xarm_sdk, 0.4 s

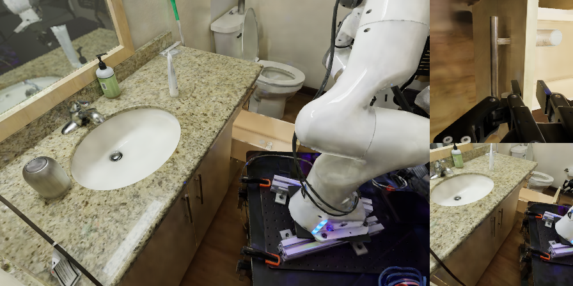R 490 -131 -120, 10 42 -90, 35 84 42, 26. Camera -356 276 608, 68 4 -73, 6 -100 0
arm.set_servo_cartesian([489.7, -131.2, -120.2, 155.0, -3.8, 159.0])
arm.set_gripper_position(247)

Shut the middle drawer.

arm.set_servo_cartesian([481.9, -164.0, -126.8, 150.0, 0.0, 157.0])
arm.set_gripper_position(251)
